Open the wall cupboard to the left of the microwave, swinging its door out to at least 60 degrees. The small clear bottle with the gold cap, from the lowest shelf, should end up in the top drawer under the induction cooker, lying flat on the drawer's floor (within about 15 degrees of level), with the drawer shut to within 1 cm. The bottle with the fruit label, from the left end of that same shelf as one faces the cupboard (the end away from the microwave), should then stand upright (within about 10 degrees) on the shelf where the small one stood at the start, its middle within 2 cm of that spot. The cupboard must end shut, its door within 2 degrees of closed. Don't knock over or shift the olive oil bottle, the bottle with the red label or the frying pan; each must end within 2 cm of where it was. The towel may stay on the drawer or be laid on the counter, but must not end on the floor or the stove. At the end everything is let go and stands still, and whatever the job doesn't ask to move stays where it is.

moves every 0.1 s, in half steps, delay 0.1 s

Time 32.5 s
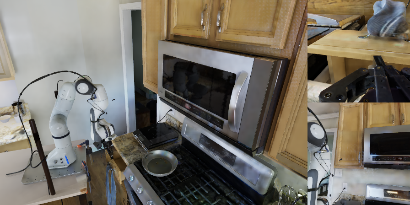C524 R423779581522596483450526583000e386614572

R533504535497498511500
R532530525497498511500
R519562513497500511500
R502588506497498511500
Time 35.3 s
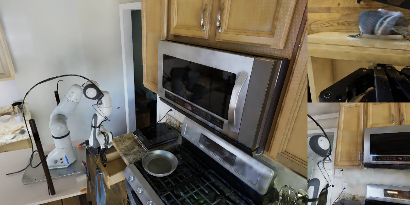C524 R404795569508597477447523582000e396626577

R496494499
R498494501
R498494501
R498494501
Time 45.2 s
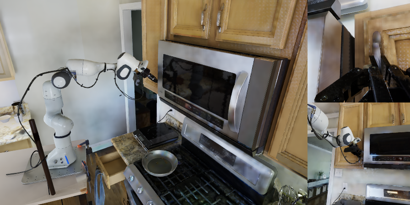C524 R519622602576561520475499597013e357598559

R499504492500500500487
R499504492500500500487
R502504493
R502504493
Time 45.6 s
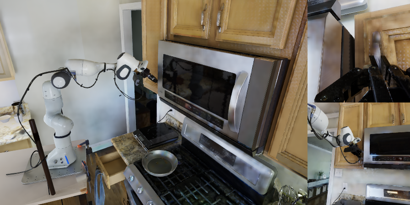C524 R518622602576561520475499597013e357598559

R504504494
R504504494
R487504492498504501490
R469502489499508503490
R442504479497512503490
R419504472497516505490
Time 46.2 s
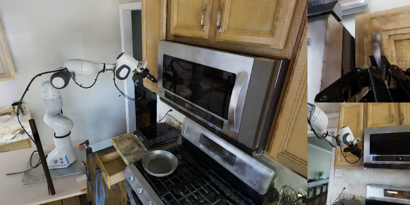C524 R516622601577561518477500597013e354598556

R403504467500518506490
R391504469501518508490
R383504471501520510490
R380504477501522510490
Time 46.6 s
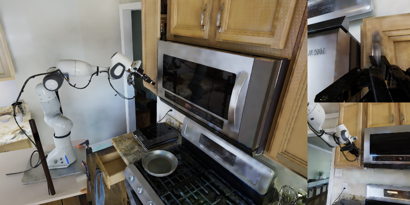C524 R504622597577563512484501599013e346597547

R401504482501518508490
R401504489503518508490
R401504493503520508490
R393504495501522508490
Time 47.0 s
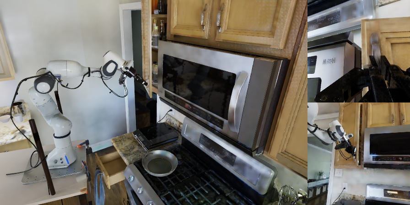C524 R491622594576565507491500600013e336597539

R409504499500520506490
R406504504501520504490
R404502509501522504490
R397502513502524506490
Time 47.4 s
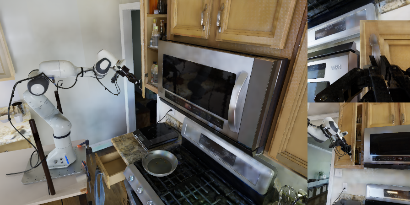C524 R478622595574567501498500600013e328599535

R411502513501522504490
R413502518501522504490
R413502523501522504490
R408502526501524504490
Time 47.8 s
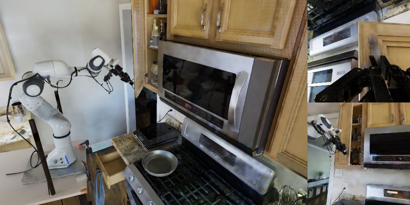C524 R465622597572569495506500600013e321600533

R422502524501522502490
R422502530503522501490
R423502534503522503490
R416502540503524503490e477502518
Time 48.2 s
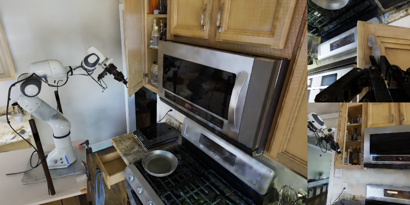C524 R454622601571570491513501599013e317601532

R429502534503522503490e482500521
R427502541504522505490
R427502547504524507490
R423502553505526509490
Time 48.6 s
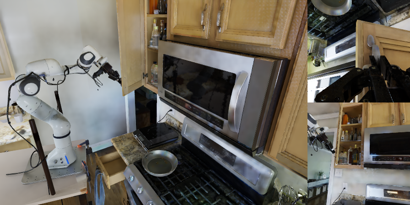C524 R444622607570570486519501598013e314602534

R435502545505524509490
R439502550505526509490
R440502554505528509490
R434500562504530511490
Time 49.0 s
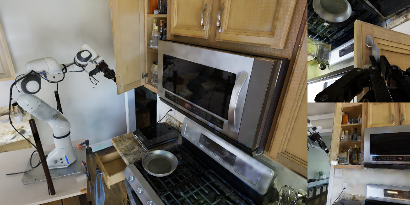C524 R434622615568571482526500597012e313601537

R442500555503526509490
R443500563504526511490
R445500569504528511490
R440500579506528511490
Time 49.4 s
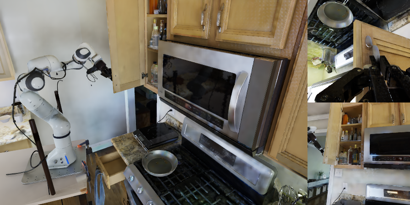C524 R425623624564573477534500594012e317599543

R447500570506526511490
R450500578506526511490
R453500581506526511490
R451500592506528513490
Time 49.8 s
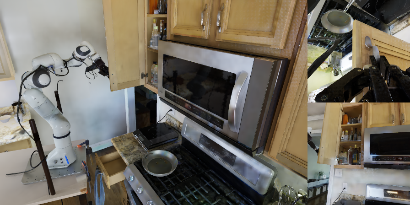C524 R419623634561574472542500591012e322598551

R458500582506524511490
R462500589506526511490
R466500594506526511490
R466500602506528511490
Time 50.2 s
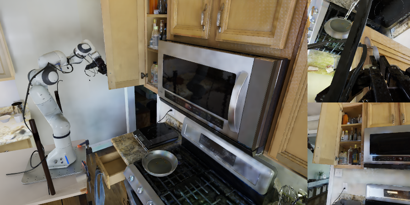C524 R415623645557576469548499588011e330597560

R471498592505526509490
R478498568505520509518
R485498543504516507518
R489498525504512505518
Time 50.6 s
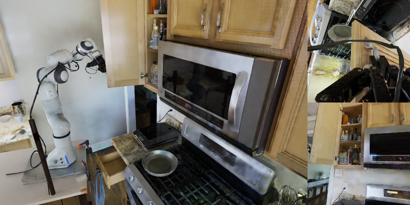C524 R412623654553577466553501584016e337597569

R496492518505512503510
R496488512506512500500
R497488511506510500500
R499490511506508498500
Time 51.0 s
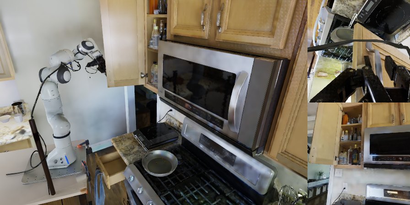C524 R411624655551579464556502583029e340598572

R501490510504506499500
R503492508
R503492503
R503496501
